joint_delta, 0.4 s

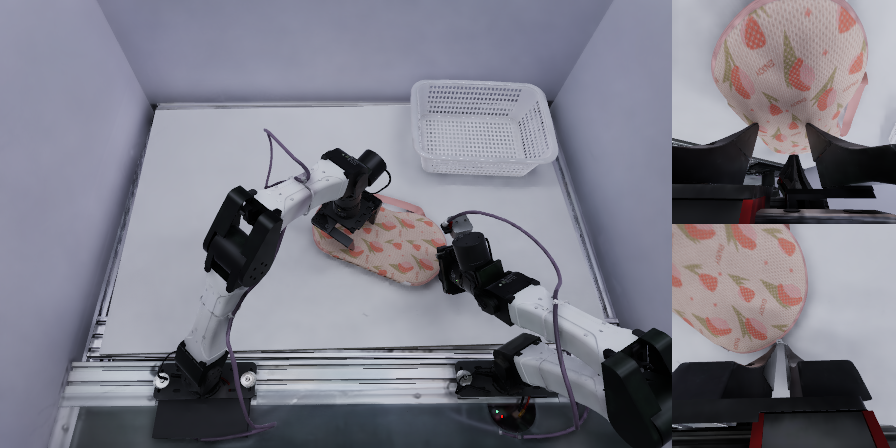R joints 28 58 18 -7 8 10, 222 -204 35, 64 20 -74, 27 -96 -2, 14. L joints -43 125 102 -60 -4 -95, 318 -14 58, 13 -2 -99, 79 -60 11, 78. Camera -167 42 954, 49 0 -87, -1 -100 0

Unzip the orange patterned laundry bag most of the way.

R280656608451161054486 L500528492480489506499
